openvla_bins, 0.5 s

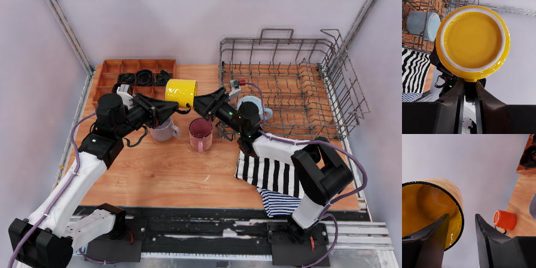R -30 -105 845, -78 -60 18, 6 21 98, 34. L -82 -84 776, 67 -52 53, 9 -65 -76, 13. Camera 948, -2 -50 -86

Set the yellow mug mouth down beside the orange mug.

128 128 128 128 128 128 103 128 128 128 127 128 129 0
